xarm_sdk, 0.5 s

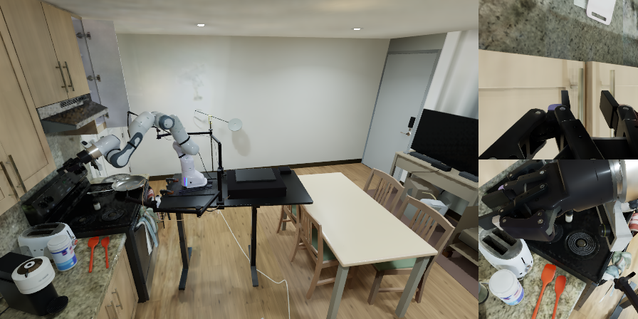R 588 593 647, 66 66 -36, -70 71 1, 38. Camera -328 1776 1212, -6 -91 -40, -100 6 0
arm.set_servo_cartesian([588.3, 593.4, 646.6, 178.8, 69.1, -136.6])
arm.set_gripper_position(361)

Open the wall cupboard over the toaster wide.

arm.set_servo_cartesian([626.2, 656.2, 633.7, 181.1, 73.7, -134.2])
arm.set_gripper_position(363)
